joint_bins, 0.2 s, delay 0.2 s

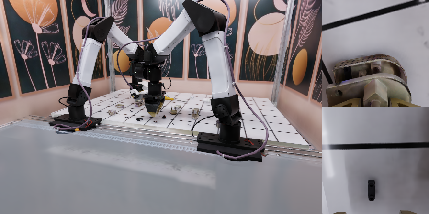R joints 69 105 69 -53 1 -22, 122 -2 43, 1 0 -100, 100 1 1, 30. L joints -20 112 79 -56 0 83, 337 185 47, 0 0 -100, -97 24 0, 13. Camera -599 -283 295, 91 32 -28, 33 -94 0

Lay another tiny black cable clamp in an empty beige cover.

128 129 128 129 128 128 83 128 128 128 128 128 128 0
